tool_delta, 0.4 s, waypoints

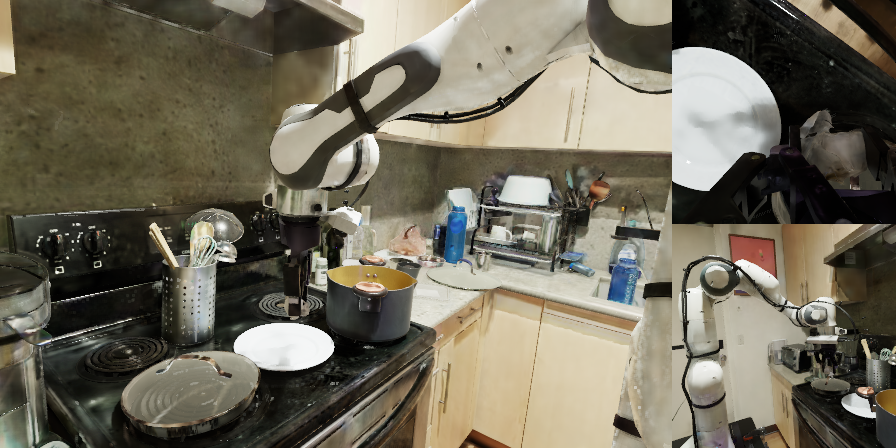R -54 266 674, 1 100 0, -12 0 -99, 48. Camera 441, 1 17 99, 100 -6 0

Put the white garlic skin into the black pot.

R531422455499499498459
